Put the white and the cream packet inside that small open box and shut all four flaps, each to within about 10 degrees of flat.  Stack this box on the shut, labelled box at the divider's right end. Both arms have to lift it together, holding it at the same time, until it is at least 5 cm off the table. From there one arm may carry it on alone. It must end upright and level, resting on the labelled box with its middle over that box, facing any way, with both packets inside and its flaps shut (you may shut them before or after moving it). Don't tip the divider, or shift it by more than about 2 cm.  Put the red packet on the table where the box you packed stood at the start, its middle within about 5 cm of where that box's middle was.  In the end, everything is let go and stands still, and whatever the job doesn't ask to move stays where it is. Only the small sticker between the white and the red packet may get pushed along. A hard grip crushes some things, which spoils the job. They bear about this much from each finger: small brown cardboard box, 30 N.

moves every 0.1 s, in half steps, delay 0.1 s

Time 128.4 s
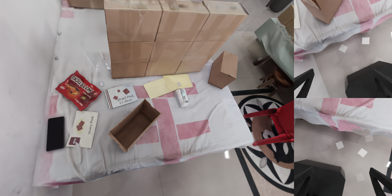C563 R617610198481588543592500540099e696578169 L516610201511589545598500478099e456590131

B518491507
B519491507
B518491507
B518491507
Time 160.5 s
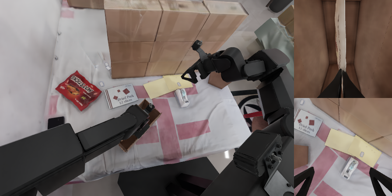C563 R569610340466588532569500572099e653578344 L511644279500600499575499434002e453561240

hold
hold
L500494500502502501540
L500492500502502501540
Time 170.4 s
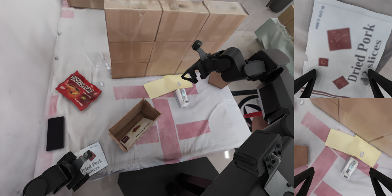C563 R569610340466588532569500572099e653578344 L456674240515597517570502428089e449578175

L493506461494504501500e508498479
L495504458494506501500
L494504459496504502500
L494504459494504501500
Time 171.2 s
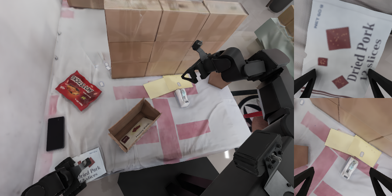C563 R569610340466588532569500572099e653578344 L455674235516598515564502423089e451577171

L495504475
L497504476
L497504476
L500500500500500500500
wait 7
L499492497
L501486498501500503500
L503476492506504509500
L506466485510508514500
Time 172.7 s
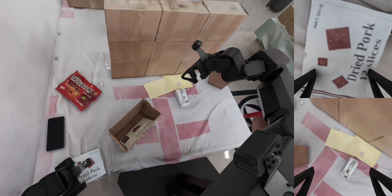C563 R569610340466588532569500572099e653578344 L455673234514598515563503422089e451576170

L509466472513512524500
L517472473517516529500
L533478467516518523500
L532480464514518525500
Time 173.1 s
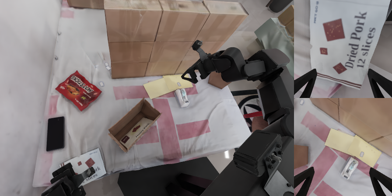C563 R569610340466588532569500572099e653578344 L454668230496597524553523419089e455570162

L532488464517514524500
L533494467521512519500
L530506467522506513500
L523514470526502511500
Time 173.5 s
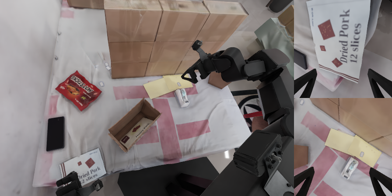C563 R569610340466588532569500572099e653578344 L457666226479589542538546420089e458565156

L520524468528500512500
L517528465528498512500
L508534467525498513500
L502540477525498513500
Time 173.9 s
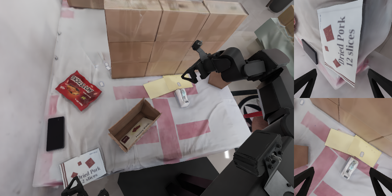C563 R569610340466588532569500572099e653578344 L460667223470572563531570435089e457567158

L502540497520500509500
L497536500513502506500
L490520508513502506500
L491520506510500507500
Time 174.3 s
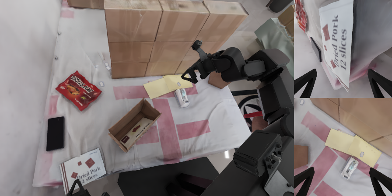C563 R569610340466588532569500572099e653578344 L460672223465558573526581448089e454577162

L497516505507500505500
L498518506505500503500
L494512508507500505500
L497516508506502502500
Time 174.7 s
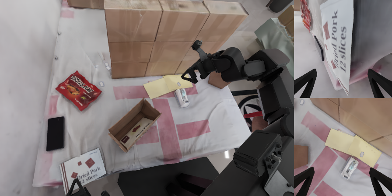C563 R569610340466588532569500572099e653578344 L458673224462552577523585453089e454581165

L499512504
L500510500
L502504501
L502504501
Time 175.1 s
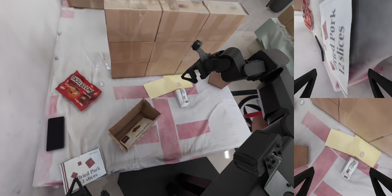C563 R569610340466588532569500572099e653578344 L458674225462550578522586455089e453584166

L502504501
L502504501
hold
hold
hold
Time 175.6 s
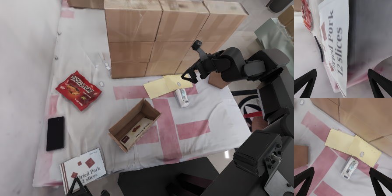C563 R569610340466588532569500572099e653578344 L458675225463550578522586455089e453584166

hold
L500500500500500500460
L500500500500500500460
L500500500500500500460
L500500500500500500460
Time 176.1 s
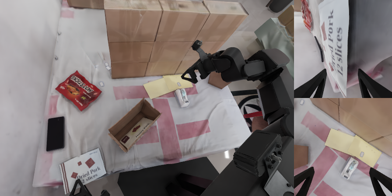C563 R569610340466588532569500572099e653578344 L458675225463550578522586455039e453584166

L500500500500500500461
L500500500500500500477
L500502500499500502492
L500502500499500502493
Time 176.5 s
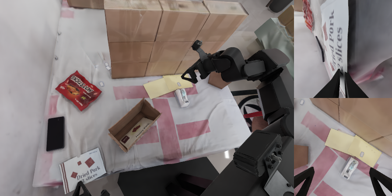C563 R569610340466588532569500572099e653578344 L458674225462549578522587456007e453584166

L500502500498500499493
L500492503
L498480503
L495450507
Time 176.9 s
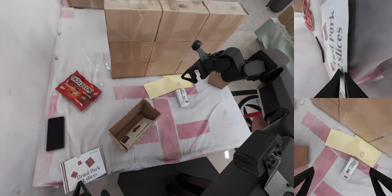C563 R569610340466588532569500572099e653578344 L458674226463550578521587455007e454583165

L493422510
L493388517498494499493
L496374524497492498494
L505356535500490497500
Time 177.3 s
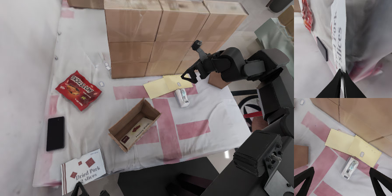C563 R569610340466588532569500572099e653578344 L458664226464557574524582448003e456571159

L516354540497490493500
L522344549500494493500
L520342548500496497500
L520344545498496499498e565430453
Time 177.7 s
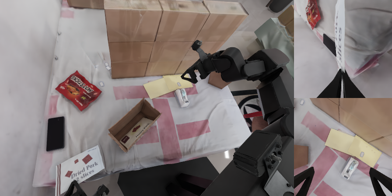C563 R569610340466588532569500572099e653578344 L460642230463568563536573442002e466553149

L520346545499496502498e557448460
L519352540495498504498
L517356539496498502498
L508350545500496507498
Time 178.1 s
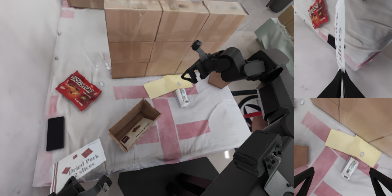C563 R569610340466588532569500572099e653578344 L465618235466578553546563437002e473547142

L508360545497496505498
L514386556497496498498
L522412567496494495498
L545456578500498486498
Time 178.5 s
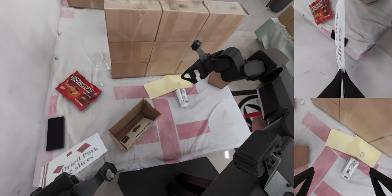C563 R569610340466588532569500572099e653578344 L471596245470583547550555433002e464561148

L548468546478486490498e458394598
L566480556471486485498e457372626
L582490567465490483498e454358653
L583494566462488488498e467348662
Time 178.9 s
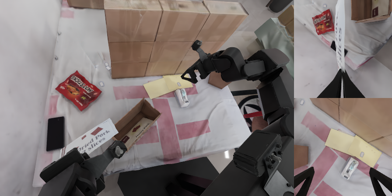C563 R569610340466588532569500572099e653578344 L477594251476588541558547434002e456562162

L576498558462488491498e484358655
L545500534478498499498
L532504527487494494498
L536504535488488486498
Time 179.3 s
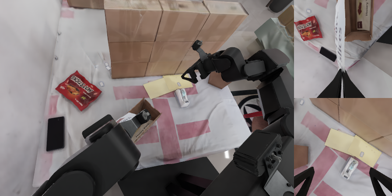C563 R569610340466588532569500572099e653578344 L491594262483596522565528429002e452541189

L553508549484496489498e518436600
L535506534489496492498e523440565
L518496527491494499498
L525496527491490491498
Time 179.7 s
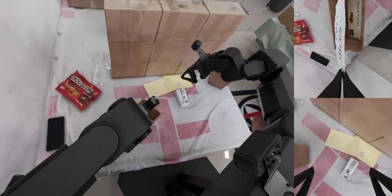C563 R569610340466588532569500572099e653578344 L500596269492599510570513430002e455532205

L529500532493494493498
L525502527495496494498e531456543
L518502520495496494498e533450530
L502494514495496504498
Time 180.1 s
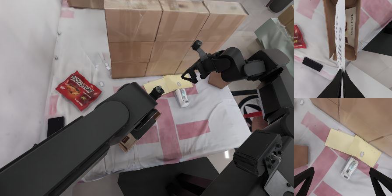C563 R569610340466588532569500572099e653578344 L506598274498600504573504431002e458528213

L505494513498496499498
L506496512498496499498
L509496511498496499498e519476515
L511496512497496498498e520474516
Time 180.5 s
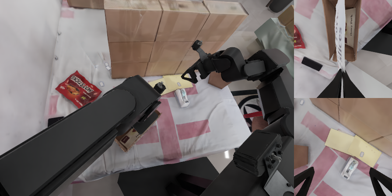C563 R569610340466588532569500572099e653578344 L508598276499600501573501432002e461524217

L505494511
L503494509500498500498
L500494503
L498494503
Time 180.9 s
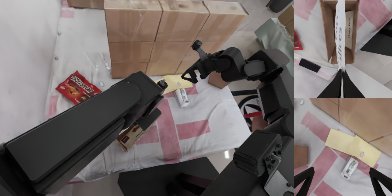C563 R569610340466588532569500572099e653578344 L510598277500600499574499432002e463521220

L499494502
L499496502
L499496502
L499496502
L499496502
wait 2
L498506503
L495516507
L495544507
L495570504
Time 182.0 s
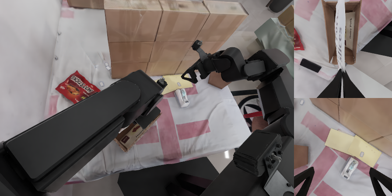C563 R569610340466588532569500572099e653578344 L509599279500600501574501433002e463522221

L499556494
L504556491
L505566493e478554528
L510578482494502498498e472568534
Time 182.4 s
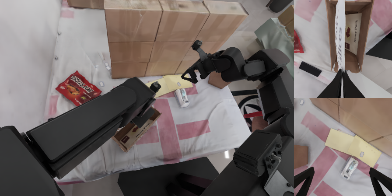C563 R569610340466588532569500572099e653578344 L507609282499600502575503434002e461527227

L517578483495504494498
L508570491
L508576489
L511578484494502498498e478582528
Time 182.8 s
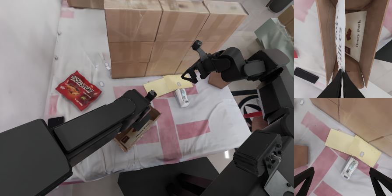C563 R569610340466588532569500572099e653578344 L508623282500600502575502434002e458538233

L509566487e476582517
L515554489497500493498
L501536496
L501532496e488542499
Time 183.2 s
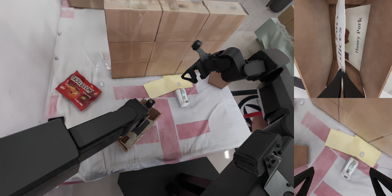C563 R569610340466588532569500572099e653578344 L509635281500600501574501433002e455551238

L501526491e486544495
L505522493
L496514502
L496516499
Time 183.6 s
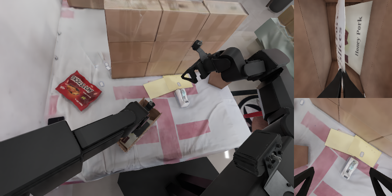C563 R569610340466588532569500572099e653578344 L510640280499600499574500432002e454555239

L497520498
L498520496e490530493
L495522497e491532492
L501516496
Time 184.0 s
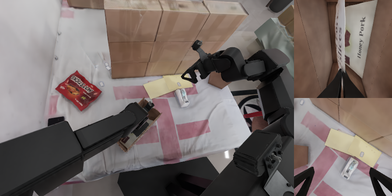C563 R569610340466588532569500572099e653578344 L510643280499600499574500432002e454558240

L496504499
L496502499
L496502499
L496502499
L496502499
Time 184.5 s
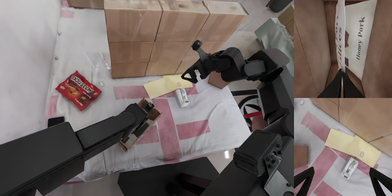C563 R569610340466588532569500572099e653578344 L510644280499600499574500432002e454560240

L495502497
L495502497
hold
hold
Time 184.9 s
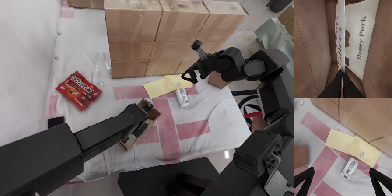C563 R569610340466588532569500572099e653578344 L509644280500600499574500433002e453560239

hold
hold
R500500500500500500460 L500500500500500500540
R500500500500500500460 L500500500498502499540
R500500500500500500460 L500500500500502500540
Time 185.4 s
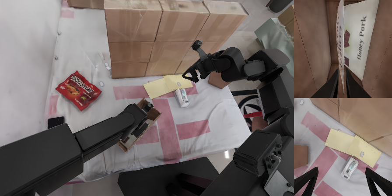C563 R569610340466588532569500572064e653578344 L510644280500600499574500433032e453560239

R500500500500500500476 L499500502500498500537
R500500500500500500492 L500500500500500500524
L500500500498500499511
hold
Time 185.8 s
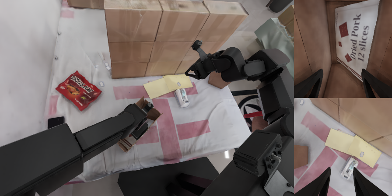C563 R569610340466588532569500572040e653578344 L509644280500600499574500433068e453560239

hold
hold
hold
L500470500
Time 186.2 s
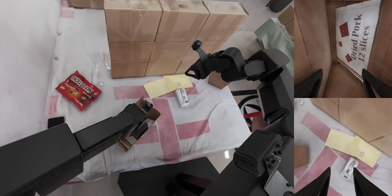C563 R569610340466588532569500572040e653578344 L509644280500600499575500433068e453560238

L500440500
L498448506506502502500
Re503470500 L502446501506504502500
Re503464500 L507438490
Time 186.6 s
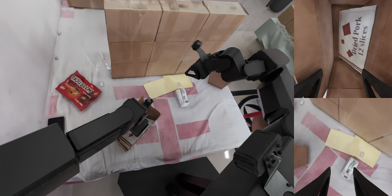C563 R568610340466589531569501572040e653577344 L508636281500600499576499435068e453555236

R507492505 L504442501
R507500500 L485456483504504501500e502450462
R502504497 L473466452e493454437
Re504464498 L470472462
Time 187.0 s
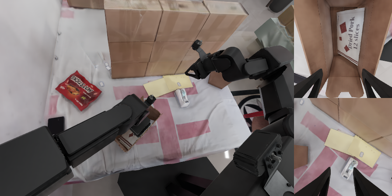C563 R569610340466588532569500572040e653574344 L507627279502600500575499433068e453549231

Re501458498 L476492457
R503490507 L472504442
L469502447
R503506500 L467500450
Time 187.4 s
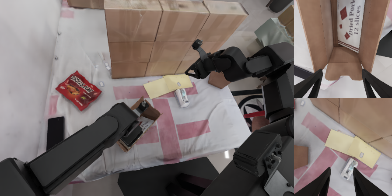C563 R569609340466588533569500572040e653569344 L500625271502600500575498434068e450547217

R500504500e501470498 L466502444
Re500468497 L459504437
R494492501504494498500 L465514449
R488504489498490496500 L475524458
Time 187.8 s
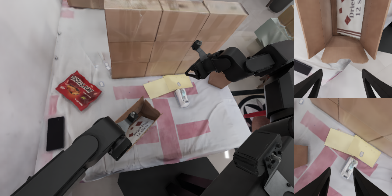C563 R569610340467589532568500573040e653567344 L492626261501600500575499434068e448549202

R472506481497480493500 L493534475
R459510471497470491500 L506542487
R450508470494468491500e454470514 L531532515e492526550
R452508471492468490500e455466512 L550516537e495518584
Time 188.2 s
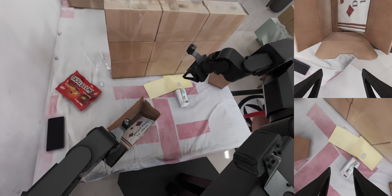C563 R565611335467591525555497584040e650566345 L489632257500600500577500436068e448552199

R462500488499480494500 L553502547502510501500
R459506481497478493500 L545508537502510501500
R453510469495466489500 L540518530
R445508467494464488500 L542532527497508500500
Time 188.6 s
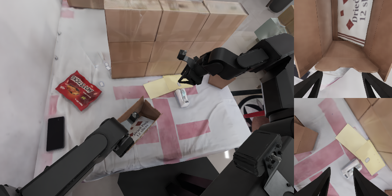C563 R558613330468593517536495593040e644563347 L496634265500600500577500436068e447555211

R444508468494466488500e434464510 L537536528497508500500
R444508468492466490500e431458508 L523538519
R446504469495466489500 L514536515
R447508468494468488500 L510522507
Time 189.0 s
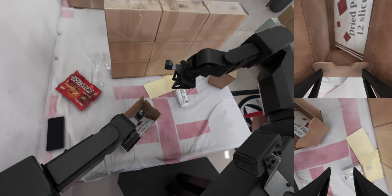C563 R550614323474596506508496600040e633559349 L501640269501600500575499434068e448558221

R445510467492468487500 L509512501e501512513
R444510468494468488500e422462497 L508474503e502490501
R443510473496472492500e420456493 L511444508
R458502483499482494500 L507442515506504502500
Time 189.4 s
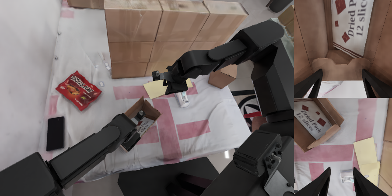C563 R540617316483599499479497598040e619556350 L501638270501600497576497435068e448559222

R457508482497482493500 L520442509506504502500
R450514474499474492500 L537438496
R453512477496480495500e431462484 L532446503504510501500e519442518
R451514476497478493500e427460479 L551466497505512503500e525446542
